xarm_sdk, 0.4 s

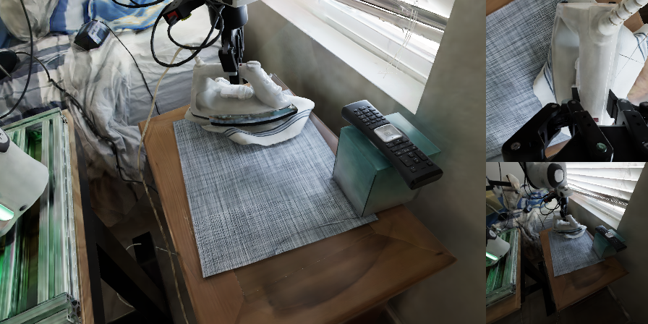R 472 111 139, -4 0 -100, 57 82 -2, 35. Camera 268 -477 524, 20 65 -74, 90 -42 -13
arm.set_servo_cartesian([471.7, 111.2, 138.9, -178.8, -1.7, 145.3])
arm.set_gripper_position(341)

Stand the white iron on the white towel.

arm.set_servo_cartesian([484.7, 113.1, 148.7, -180.0, -0.1, 145.8])
arm.set_gripper_position(0)
